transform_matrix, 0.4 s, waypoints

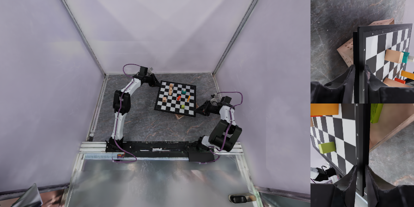R 251 -285 137, 50 64 -58, -19 -57 -80, 12. L 507 -7 129, 33 -76 -56, -5 -61 79, 12. Camera -157 4 982, 49 3 -87, 1 -100 -3
right matrix: 0.843 -0.192 0.502 0.251 -0.513 -0.568 0.644 -0.285 0.162 -0.800 -0.578 0.137; gripper: 0.012
left matrix: 0.944 -0.051 0.326 0.507 0.231 -0.605 -0.762 -0.007 0.236 0.795 -0.559 0.129; gripper: 0.012

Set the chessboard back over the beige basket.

right matrix: 0.857 -0.147 0.494 0.246 -0.487 -0.544 0.683 -0.311 0.169 -0.826 -0.538 0.123; gripper: 0.000
left matrix: 0.927 -0.132 0.352 0.515 0.224 -0.559 -0.798 -0.051 0.302 0.819 -0.488 0.123; gripper: 0.000
